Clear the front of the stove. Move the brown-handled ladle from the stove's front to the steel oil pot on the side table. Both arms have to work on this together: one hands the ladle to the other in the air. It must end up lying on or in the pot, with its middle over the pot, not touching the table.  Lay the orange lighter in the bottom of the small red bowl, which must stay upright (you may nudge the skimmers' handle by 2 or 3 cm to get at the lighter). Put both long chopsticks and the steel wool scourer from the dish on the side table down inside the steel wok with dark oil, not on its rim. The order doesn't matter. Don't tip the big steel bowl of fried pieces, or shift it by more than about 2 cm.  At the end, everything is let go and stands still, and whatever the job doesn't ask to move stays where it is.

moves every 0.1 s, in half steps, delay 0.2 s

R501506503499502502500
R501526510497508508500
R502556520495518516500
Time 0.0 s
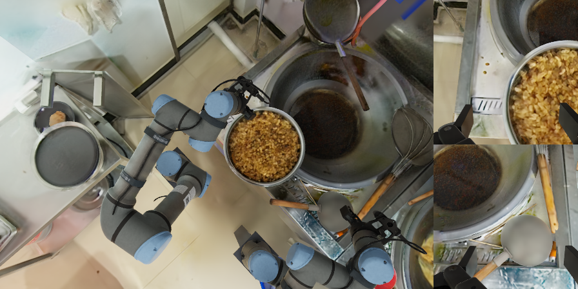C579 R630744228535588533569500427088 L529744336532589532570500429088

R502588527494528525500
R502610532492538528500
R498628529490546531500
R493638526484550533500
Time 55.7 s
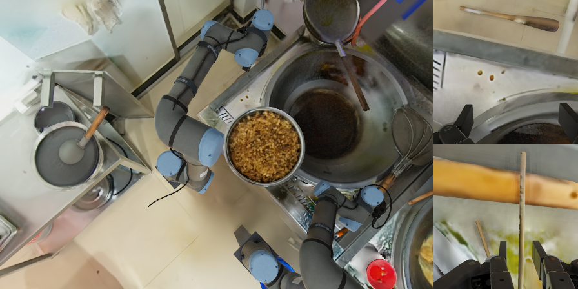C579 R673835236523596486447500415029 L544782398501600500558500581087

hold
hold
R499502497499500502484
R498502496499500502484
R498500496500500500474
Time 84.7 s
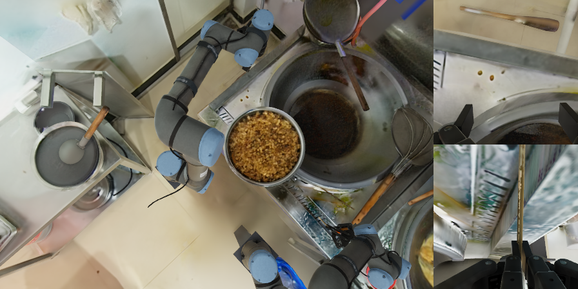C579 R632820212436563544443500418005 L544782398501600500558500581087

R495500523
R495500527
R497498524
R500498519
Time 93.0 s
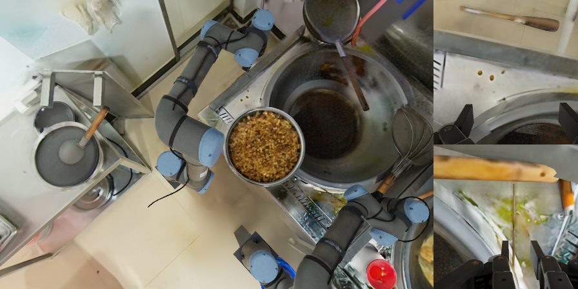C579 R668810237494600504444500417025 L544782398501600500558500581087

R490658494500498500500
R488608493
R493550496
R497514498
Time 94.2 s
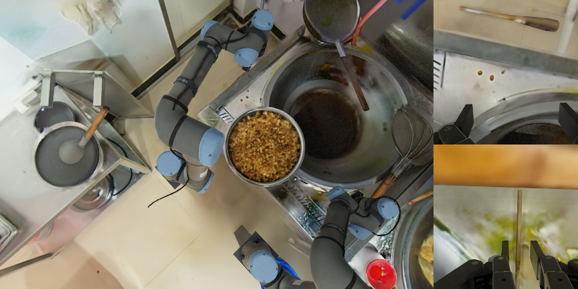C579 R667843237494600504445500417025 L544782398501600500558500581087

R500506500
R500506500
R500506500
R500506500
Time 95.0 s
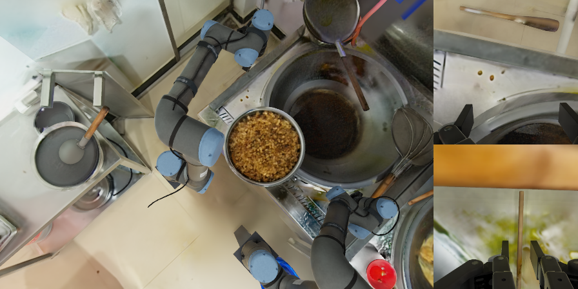C579 R667845237494600504445500417025 L544782398501600500558500581087

hold
R500498500
hold
hold
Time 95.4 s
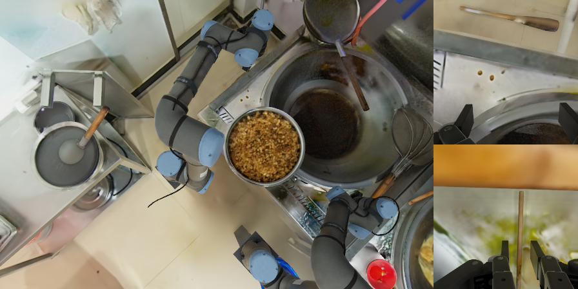C579 R667845237494600504445500417025 L544782398501600500558500581087

R502498501501500498488
R500498500501500498488
R500498500500500500477
R498498499500500500488
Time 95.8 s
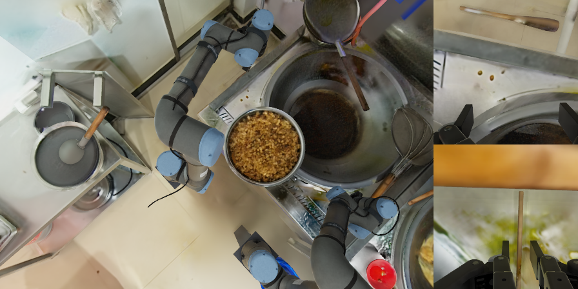C579 R667845237495600504445500417018 L544782398501600500558500581087

R500498500500500500489
hold
hold
hold
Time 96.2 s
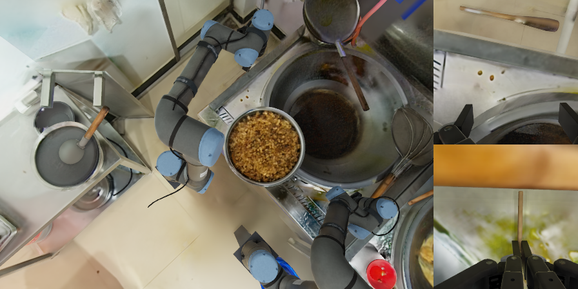C579 R667844237495600504445501417004 L544782398501600500558500581087

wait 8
R497500501500498500497
R494500499500496500497
R488500497500492500497
R484500495500490500497
R483500497500488500497
R483500497500488500497
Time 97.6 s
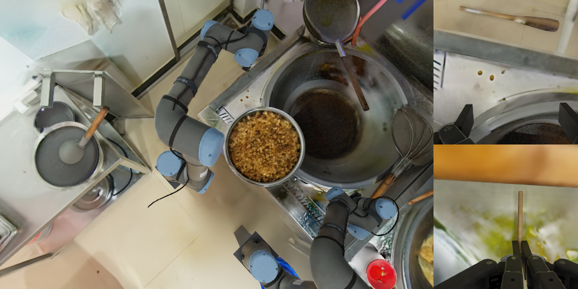C579 R666844237494600504447501415004 L544782398501600500558500581087

R488500497500492500497
R490498496500494500497
R490498496500494500497
R492500497500494500497
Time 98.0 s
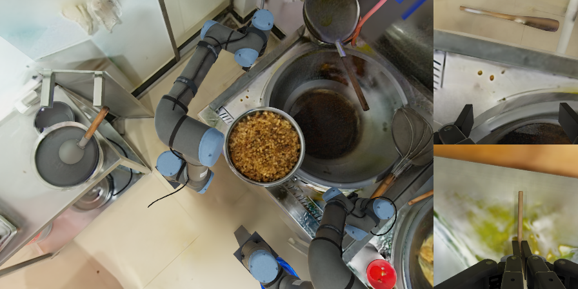C579 R663844236494600504453500412004 L544782398501600500558500581087

R494494499
R498488499
R496476500500498500497
R498468499
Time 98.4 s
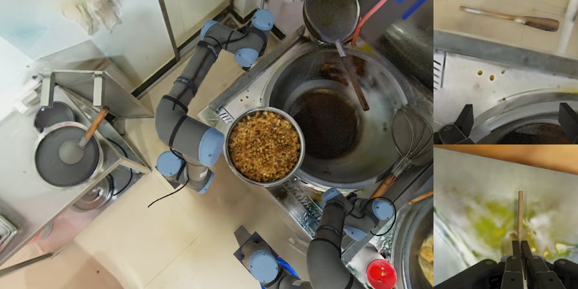C579 R662843236494600503455500411004 L544782398501600500558500581087

R499474502
R502488501
hold
hold
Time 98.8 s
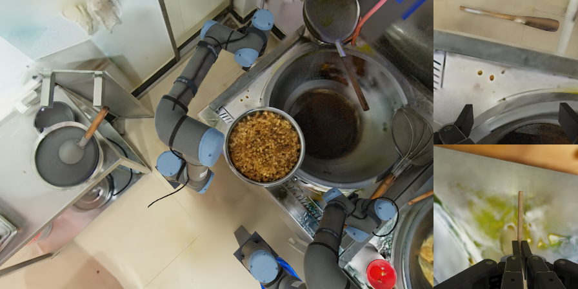C579 R661839235494600503456500410004 L544782398501600500558500581087

R500476500
R499454502
R500418504
R499402509
R505394529500496500497
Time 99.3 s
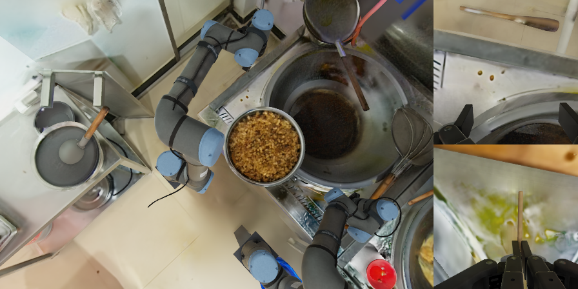C579 R661834235494600503456500410004 L544782398501600500558500581087

R513400548
R520408566501492498497
R521414569501494498497
R518432563501494498497
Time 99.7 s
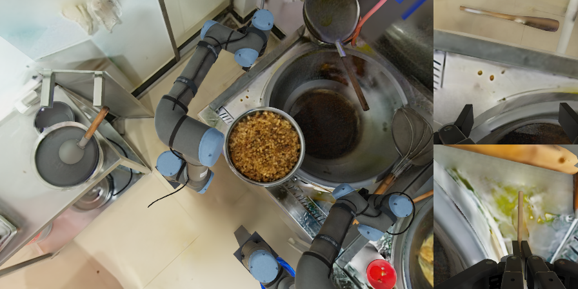C579 R663816241494600503458500409004 L544782398501600500558500581087

R514448549500496500497
R508474526
R503490511
hold
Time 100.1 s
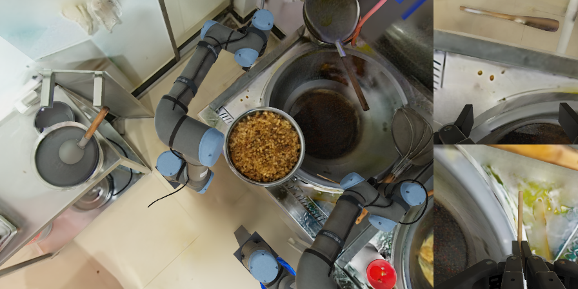C579 R666803252495600504461501408004 L544782398501600500558500581087

hold
R504506509
R517518534497496501497
R536536571498492499497
R550560609498488499497
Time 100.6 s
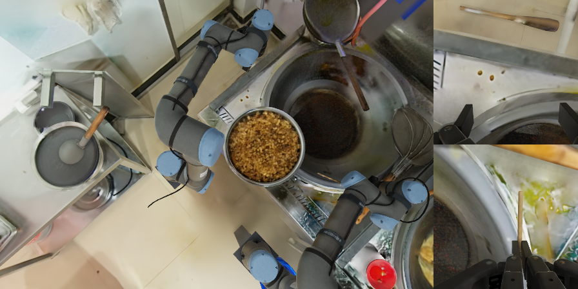C579 R666803253494600503461501408004 L544782398501600500558500581087

R557586636501486498497
R558610658498484499497
R554634672498484499497
R545656678498482499497
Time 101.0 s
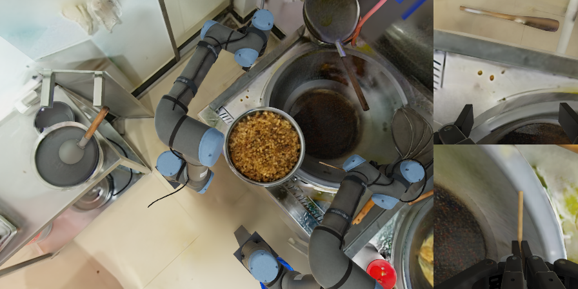C579 R675815273495600502468501405004 L544782398501600500558500581087

R532674673500482500497
R517684659498482499497
R504684641498484499497
R495674619499484497497
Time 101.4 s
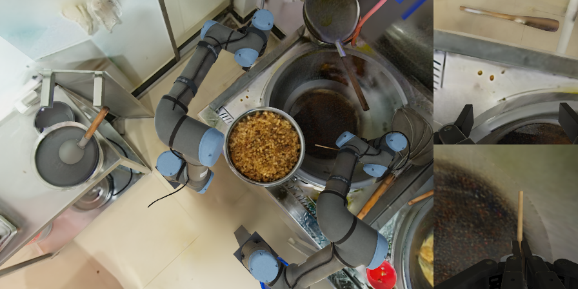C579 R683843305495600501479500402004 L544782398501600500558500581087

R489652594501486498497
R487620567500490500497
R489576540
R496534518
